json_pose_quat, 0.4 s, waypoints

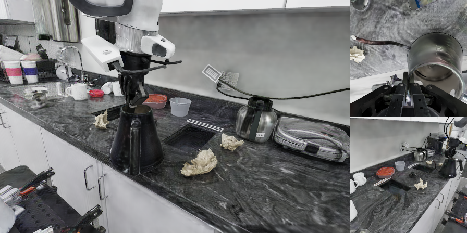R 338 -115 167, 10 25 -96, -30 -92 -27, 5. Camera 10 -465 335, 80 48 -36, 54 -84 7
{"arm": {"position": [0.338, -0.115, 0.167], "rotation": [0.133, -0.978, 0.156, -0.028], "gripper": 0.005}}

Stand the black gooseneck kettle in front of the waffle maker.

{"arm": {"position": [0.338, -0.119, 0.186], "rotation": [0.126, -0.978, 0.165, -0.023], "gripper": 0.000}}
